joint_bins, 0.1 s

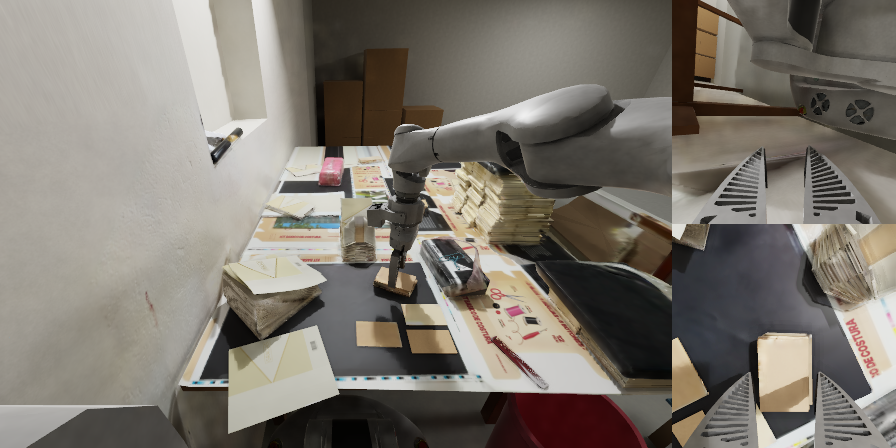R joints 11 -10 -121 -49 53 -56 56, 361 -143 52, 0 -1 -100, 89 -46 0, 80. L joints 161 -3 0 -108 80 0 18, -144 245 -164, 76 8 -65, -62 -20 -76, 53. Base. Camera -236 26 576, 86 1 -51, 0 -100 -1

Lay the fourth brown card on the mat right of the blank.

127 129 128 129 128 129 128 174 128 128 128 128 128 128 128 115 128 128 128
